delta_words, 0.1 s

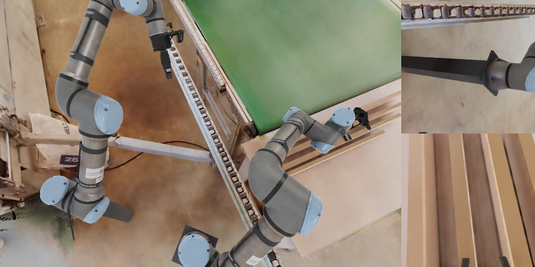R 688 1052 491, 48 86 20, 30 5 -95, 26. L -125 786 602, 21 64 -74, 17 -77 -62, 88. Camera 1187, 0 91 41, 100 0 0

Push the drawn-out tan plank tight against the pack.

R right 10 up 11 near 63 tipaway 6 cw 17 tipleft 14 open 1 L right 0 tipaway 0
